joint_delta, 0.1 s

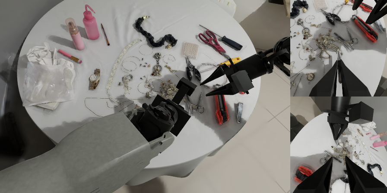R joints -22 -32 36 97 11 13 74, 506 -16 117, -10 75 -65, 75 49 45, 34. L joints 26 52 -65 -116 62 38 -24, 467 76 55, 50 -41 -76, -64 -77 -1, 8. Camera 255 195 526, 49 -6 -87, -4 -100 4

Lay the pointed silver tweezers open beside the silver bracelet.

R481534523475526500499499 L539546477507464481605497
